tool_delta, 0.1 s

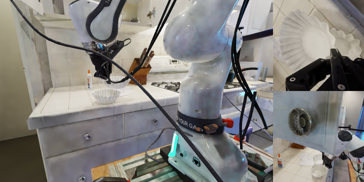R -139 116 675, 18 88 44, -35 48 -81, 1. Camera 234, 0 24 97, 100 0 0

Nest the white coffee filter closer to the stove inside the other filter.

R497505489501500498499
